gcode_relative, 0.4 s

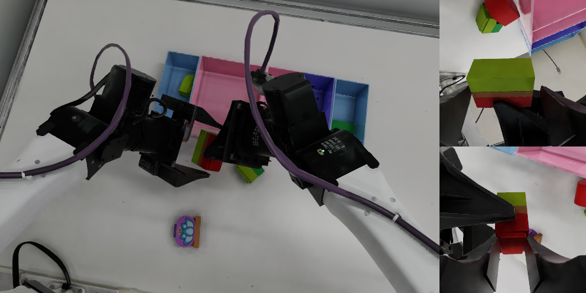R 327 46 159, 19 68 -70, 13 -73 -67, 31. L 330 66 155, 19 -62 -76, 92 -16 36, 88. Camera 187 21 746, 25 4 -97, 17 -99 0

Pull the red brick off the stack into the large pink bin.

T1 G91 G1 X0.0 Y0.0 Z0.4 A0.0 B0.0 C0.0 S0.0
T2 G91 G1 X3.4 Y-1.0 Z-2.1 A0.1 B-0.5 C0.0 S88.0
